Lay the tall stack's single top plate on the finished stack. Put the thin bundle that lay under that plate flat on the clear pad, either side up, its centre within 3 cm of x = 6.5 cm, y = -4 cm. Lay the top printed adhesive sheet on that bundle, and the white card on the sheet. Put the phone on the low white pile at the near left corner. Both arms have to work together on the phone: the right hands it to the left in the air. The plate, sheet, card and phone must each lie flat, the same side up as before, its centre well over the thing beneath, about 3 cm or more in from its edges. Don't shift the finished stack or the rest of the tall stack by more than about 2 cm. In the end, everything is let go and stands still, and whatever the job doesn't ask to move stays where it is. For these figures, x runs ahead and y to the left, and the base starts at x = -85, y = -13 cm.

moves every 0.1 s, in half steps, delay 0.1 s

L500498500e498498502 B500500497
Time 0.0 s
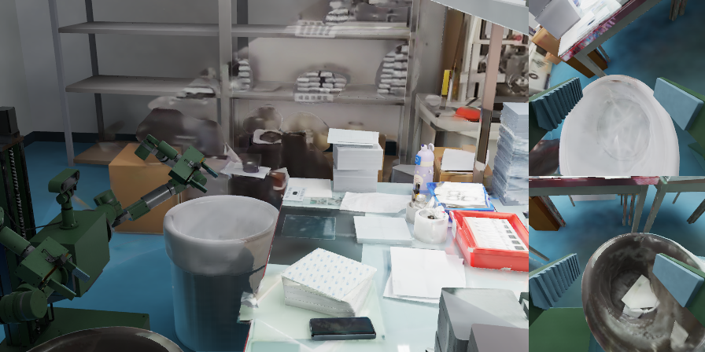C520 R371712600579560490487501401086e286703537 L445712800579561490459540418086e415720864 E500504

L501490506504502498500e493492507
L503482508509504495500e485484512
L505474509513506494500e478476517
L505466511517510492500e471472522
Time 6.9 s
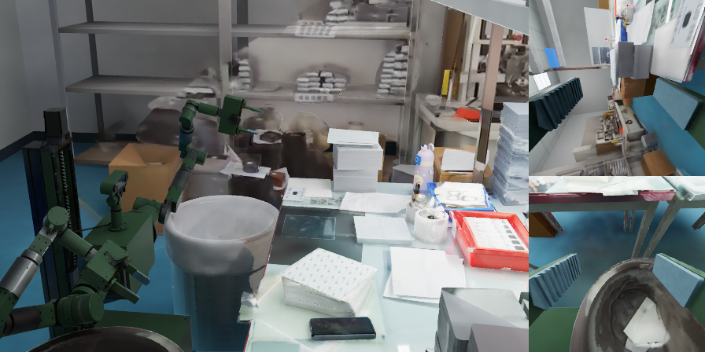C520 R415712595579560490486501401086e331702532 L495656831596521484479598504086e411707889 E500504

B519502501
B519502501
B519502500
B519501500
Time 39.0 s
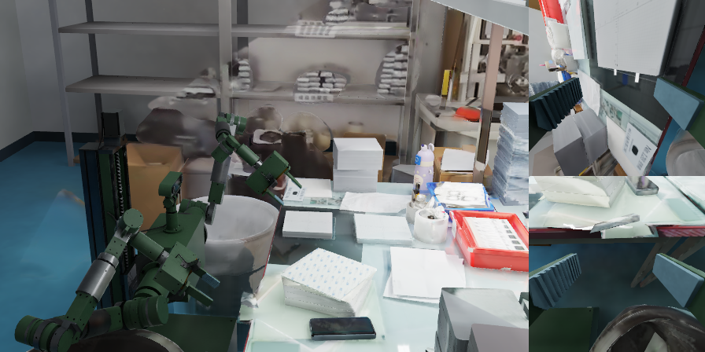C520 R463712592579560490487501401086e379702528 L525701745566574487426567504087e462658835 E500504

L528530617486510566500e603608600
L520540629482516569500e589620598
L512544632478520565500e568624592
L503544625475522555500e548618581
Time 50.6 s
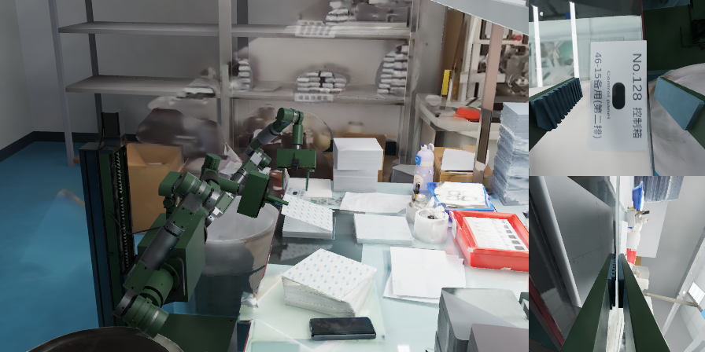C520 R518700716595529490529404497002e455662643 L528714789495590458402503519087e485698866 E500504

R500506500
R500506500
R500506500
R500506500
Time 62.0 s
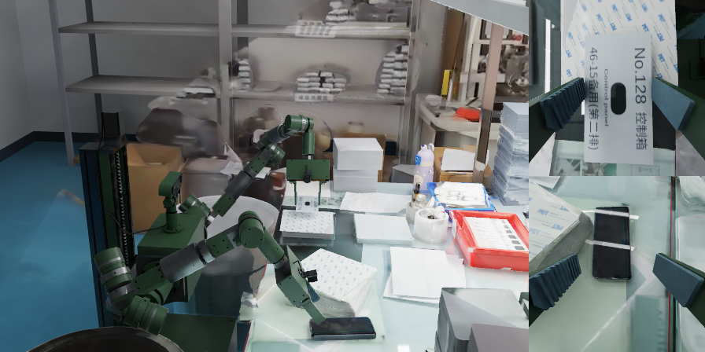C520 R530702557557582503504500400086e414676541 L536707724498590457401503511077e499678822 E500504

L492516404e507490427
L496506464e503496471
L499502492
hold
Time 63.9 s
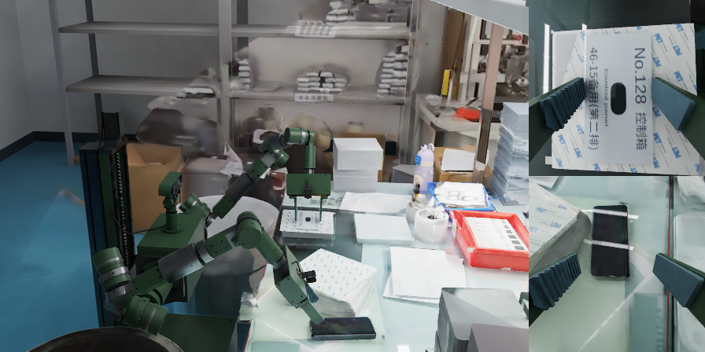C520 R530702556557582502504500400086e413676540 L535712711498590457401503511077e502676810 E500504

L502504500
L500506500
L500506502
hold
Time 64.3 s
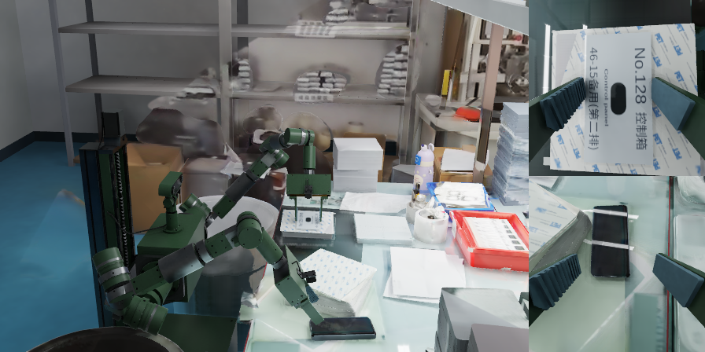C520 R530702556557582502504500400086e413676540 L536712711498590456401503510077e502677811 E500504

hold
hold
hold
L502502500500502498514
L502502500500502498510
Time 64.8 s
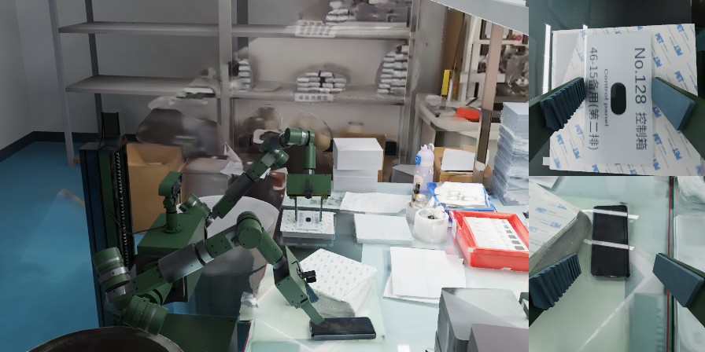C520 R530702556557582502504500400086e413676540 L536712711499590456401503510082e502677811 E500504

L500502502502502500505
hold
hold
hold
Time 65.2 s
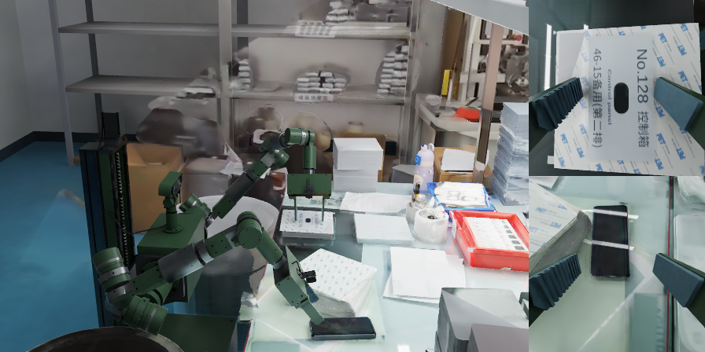C520 R530702556557582502504500400086e413676540 L536712711499590457401504510086e502676811 E500504

L498494498
L496484499
L496480499498500500500
L496478499496502501500
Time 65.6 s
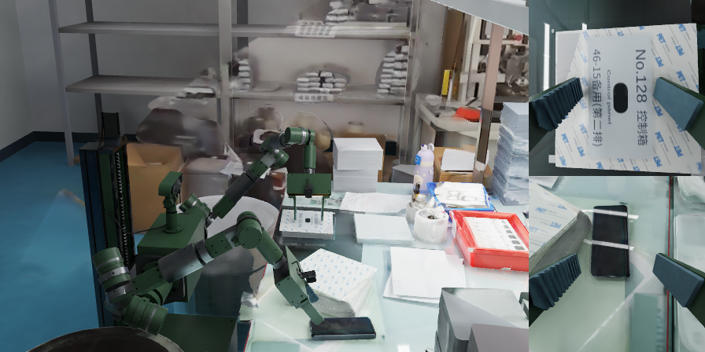C520 R530702556557582502504500400086e413676540 L536711711498590457401503511086e502676810 E500504

L496478502494506503500
L499480504492508503500
L501480506490510503500
L501480508488512503500
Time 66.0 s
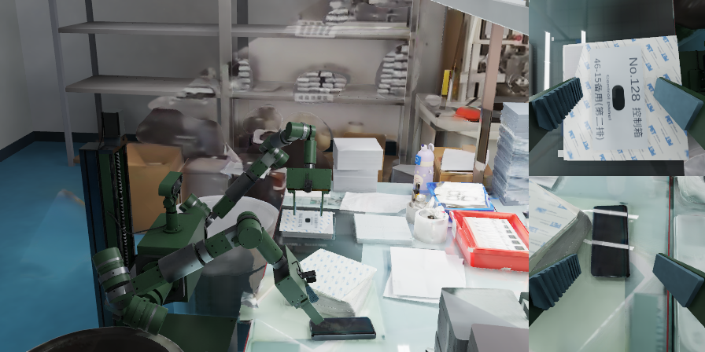C520 R530702556557582502504500400086e413676540 L535706711494588453401502516086e502677810 E500504

L501480508487514506500
L499480508487514506500
L501482508489512505500
L501480508489512505500e525532505
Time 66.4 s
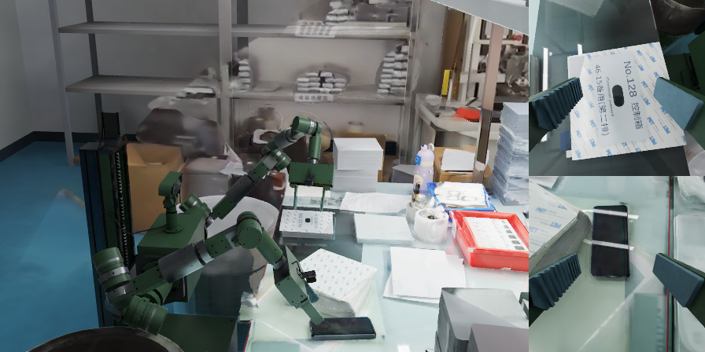C520 R530702556557582502504500400086e413676540 L535702713486583446403501526086e505681812 E500504

L501480508487512506500e527536505
L501484508487514506500
L501482508486514504500
L501480508486512504500
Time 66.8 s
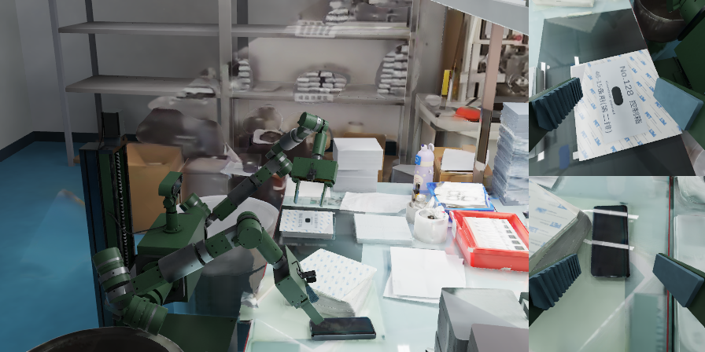C520 R530702556557582502504500400086e413676540 L535697715477577440407500535086e509686813 E500504

L501490506492506503500
Le509512495
Le507508495
hold
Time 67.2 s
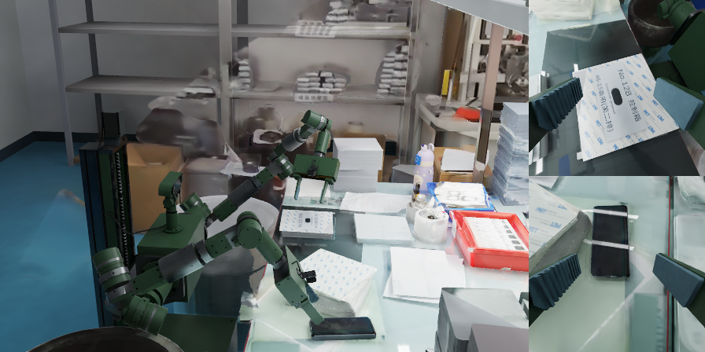C520 R530702556557582502504500400086e414676540 L535695716475574437407501538086e510688813 E500504

hold
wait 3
R506506501
R513512504
R515516506
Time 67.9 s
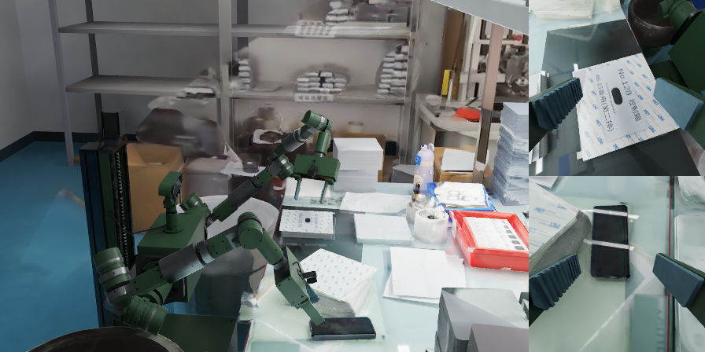C520 R531704557557582503504500400086e414677540 L536695716475574437407500538086e511688813 E500504

R513516506
R513516506
R515514506
R509508505
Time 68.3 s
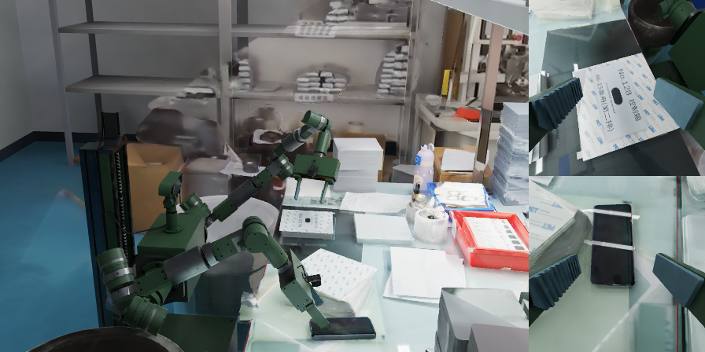C520 R534707558557582503504500400086e416677540 L536695716475574437407500538086e511688813 E500504

R506508503
R509510505
R511510505
R508508503
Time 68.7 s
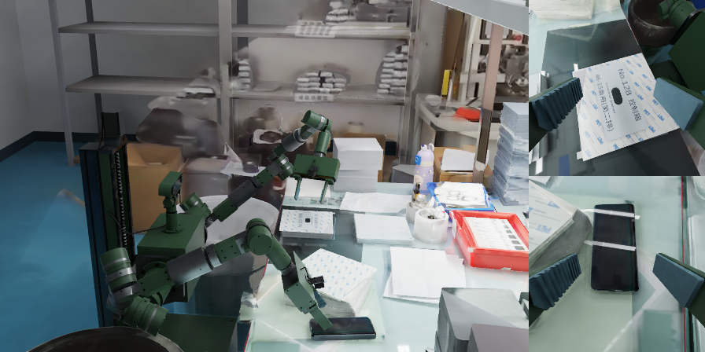C520 R535708559557582503504500400086e417677541 L536695716475574437407500538086e511688813 E500504

R508508503
R508508503
R506508503
R502508502
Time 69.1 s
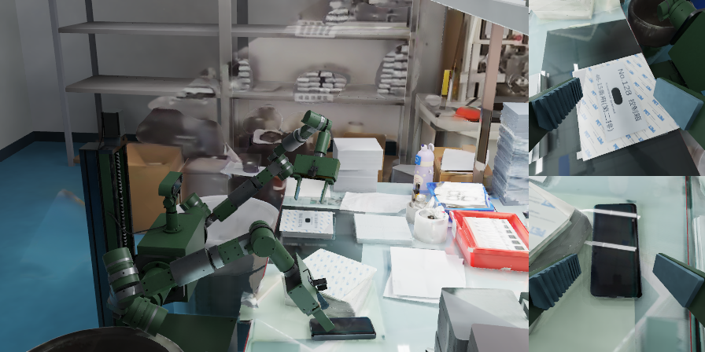C520 R537710560557582503504500400086e418677541 L536695716475574437407500538086e511688813 E500504

R502508500
R502508500
R500508500
R500506500
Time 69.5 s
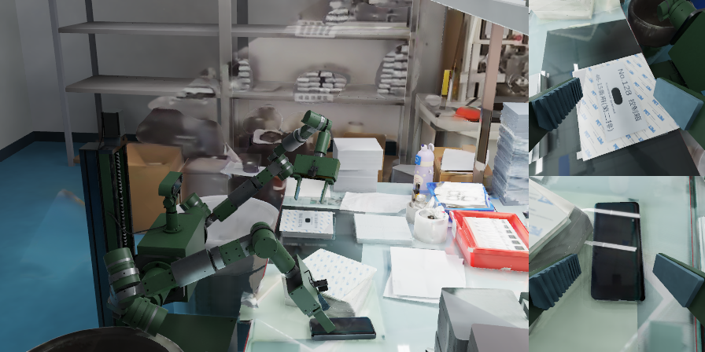C520 R537711560557582502504500400086e419677541 L536695716475574437407500538086e511688813 E500504

R500506498
hold
R500504498
R500504498
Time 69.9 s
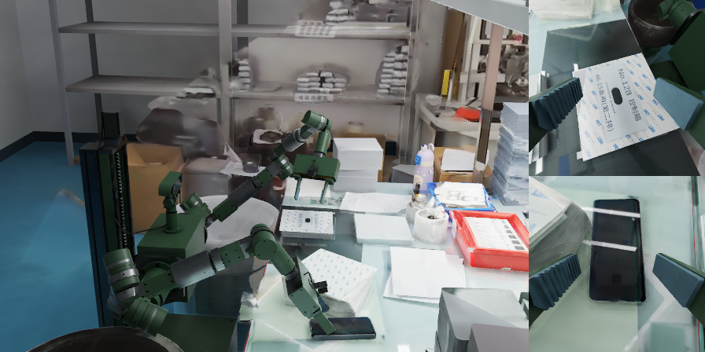C520 R537712560557582502504500400086e418677540 L536695716475574437407500538086e511688813 E500504

R500506498
R500506500
R500506500
R500506498
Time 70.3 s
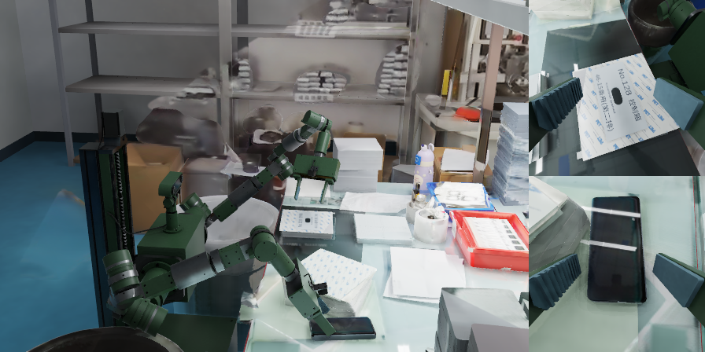C520 R537713560557582502504500400086e418678540 L536695716475574437407500538086e511688813 E500504

R500506498
R500504498
hold
hold
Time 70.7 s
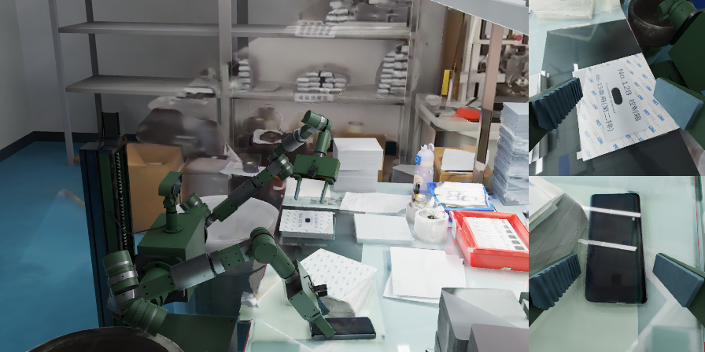C520 R537714559557582502504500400086e418678539 L536695716475574437407500538086e511688813 E500504

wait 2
R500504500
R500506502
R500506502
R500506500
R500506500
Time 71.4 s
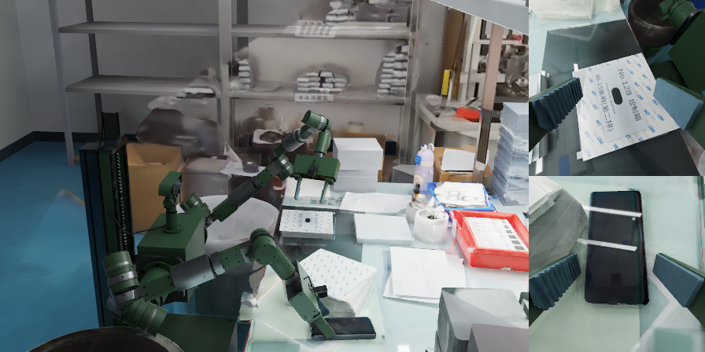C520 R537715560557582502504500400086e418678539 L536695716475574437407500538086e511688813 E500504

R500506500
R500506500
R500506500
R500506500
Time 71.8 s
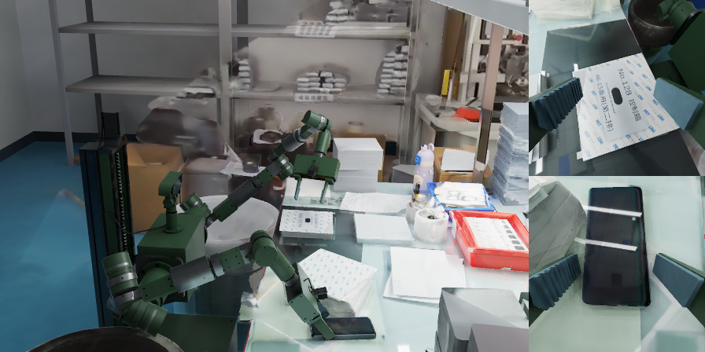C520 R537716560557582502504500400086e418679539 L536695716475574437407500538086e511688813 E500504

R500506500
R500506500
R500506500
R500504500
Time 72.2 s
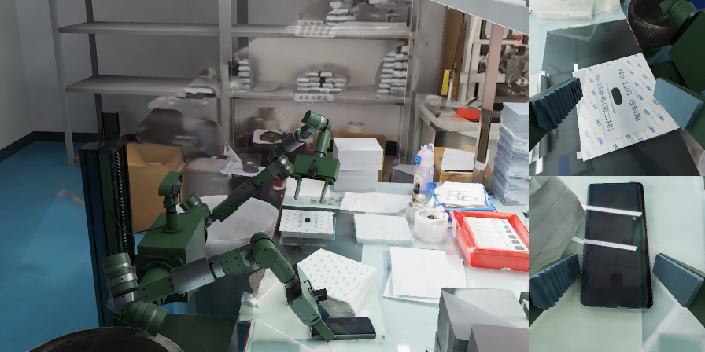C520 R537717560557582502504500400086e418679539 L536695716475574437407500538086e511688813 E500504

hold
hold
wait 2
R500500500500498500460
R500500500500498500460
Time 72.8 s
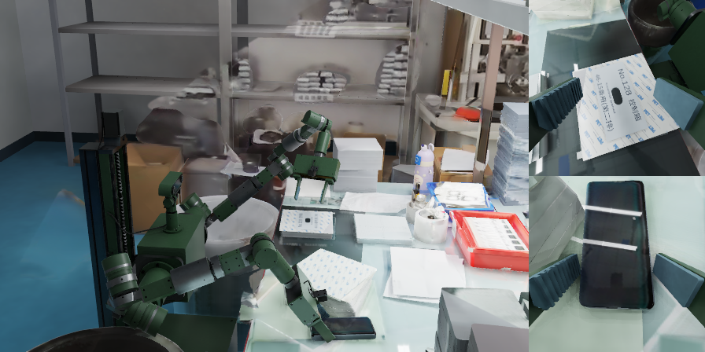C520 R537718559557582502504500400075e418679538 L536695716475574437407500538086e511688813 E500504

R500500500500500500460
R500500500500500500460
R500500500500500500460
hold
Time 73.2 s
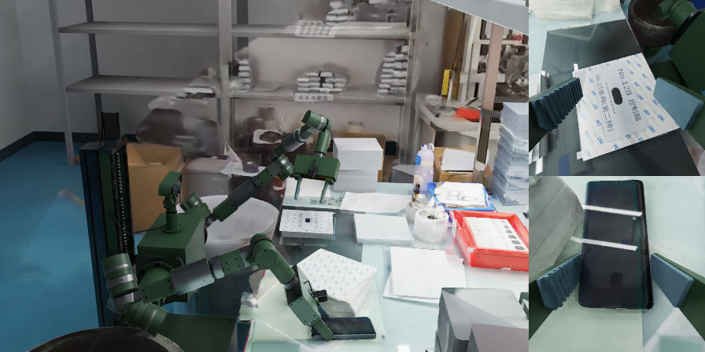C520 R537718559557582503504500400075e418679538 L536695716475574437407500538086e511688813 E500504

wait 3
R499492496
R501484492
R503480490
R503478492
R501478494
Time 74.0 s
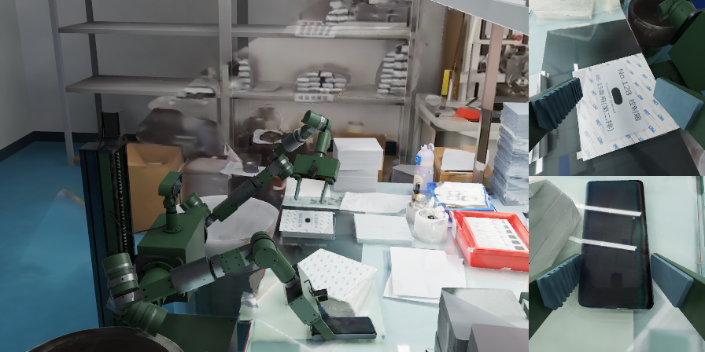C520 R537715557557582502504500400075e418679539 L536695716475574437407500538086e511688813 E500504

R499478496
R500478498
R502476498
R502476498
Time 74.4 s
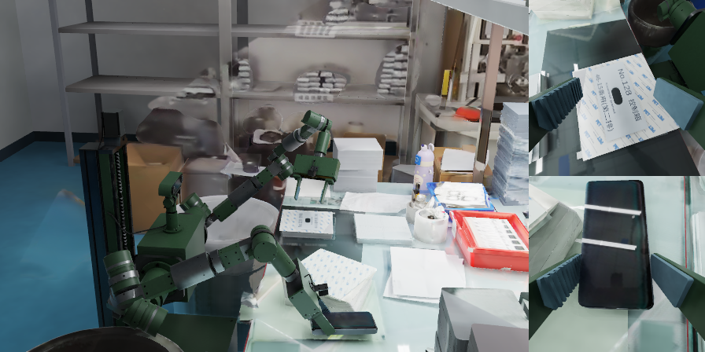C520 R537710556557582502504500400075e419678540 L536695716475574437407500538086e511688813 E500504

R500478498
R500478498
R502476500
R502476500
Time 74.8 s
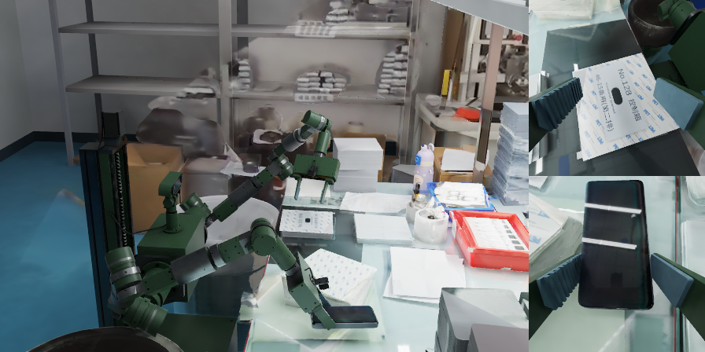C520 R537705556557582502504500400075e420676542 L536695716475574437407500538086e511688813 E500504

R500476500
R500476498
R500476498
R502478498
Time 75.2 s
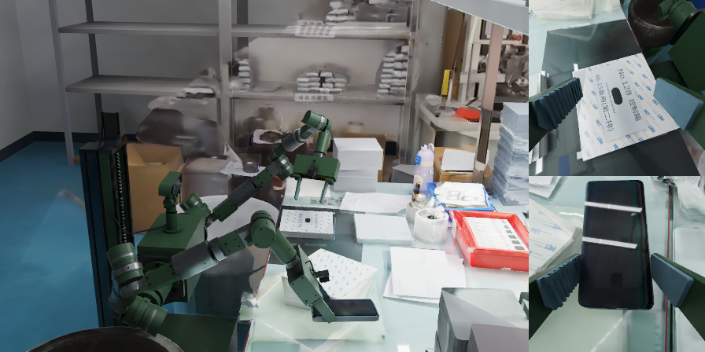C520 R537701555557582502504500400075e421674543 L536695716475574437407500538086e511688813 E500504

R502478500
R500476500
R500476498
R500478498
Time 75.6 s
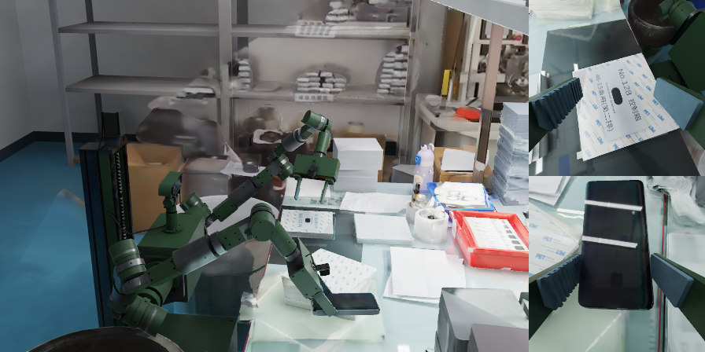C520 R537696555557582502504500400075e422673545 L536695716475574437407500538086e511688813 E500504

R500478498
R502486500
R502496500
hold
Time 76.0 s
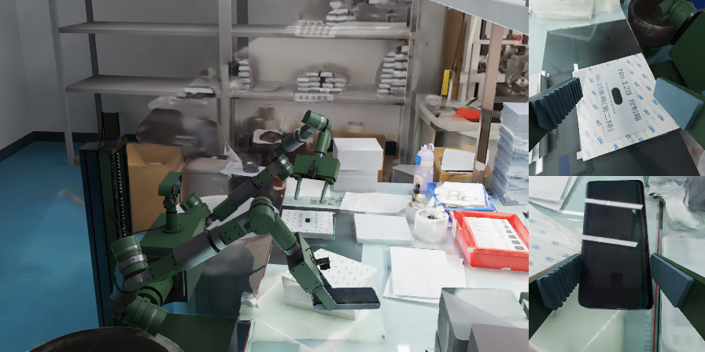C520 R537693555557582502504500400075e424671547 L536695716475574437407500538086e511688813 E500504

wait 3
R512494531498492498490e509494509
R539482618494474497490e539478535
R565478730489450495490e578464571
R569490832487430496490e608460605
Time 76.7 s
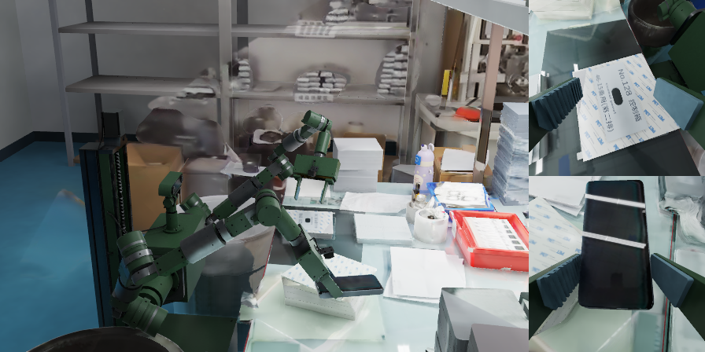C520 R545689579558581510523495403075e431668554 L536695716475574437407500538086e511688813 E500504

R536502717494454499490e569476570
R513522746496448501490e577484583
R486546858498424502490e610490624
R478540759499446504490e576494591
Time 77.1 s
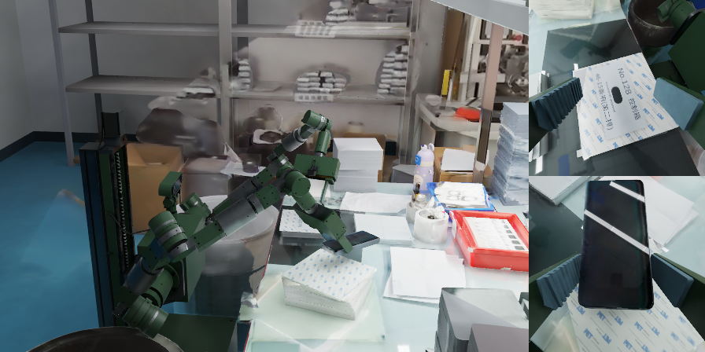C520 R549693643549581533565492424075e449664573 L535696715475574438408500538086e510688814 E500504

R453550730501452508490e568506590
R415562786505436509490e582516613
R429548694503456508490e554512578
R442536628505470505490e535512556
